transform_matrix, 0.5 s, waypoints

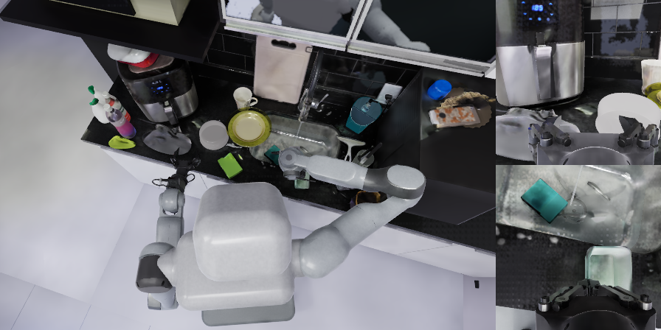R 370 -270 62, 13 -18 -98, -14 -98 16, 3. L 532 216 105, 95 -13 -27, -13 -99 0, 89. Camera -40 -47 1248, 38 -1 -92, -6 -100 -2
right matrix: 0.982 -0.139 0.127 0.370 -0.115 -0.978 -0.176 -0.270 0.149 0.159 -0.976 0.062; gripper: 0.003
left matrix: 0.270 -0.131 0.954 0.532 -0.031 -0.991 -0.128 0.216 0.962 0.005 -0.272 0.105; gripper: 0.089

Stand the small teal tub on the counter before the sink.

right matrix: 0.983 -0.139 0.123 0.370 -0.116 -0.977 -0.177 -0.270 0.145 0.159 -0.977 0.052; gripper: 0.026
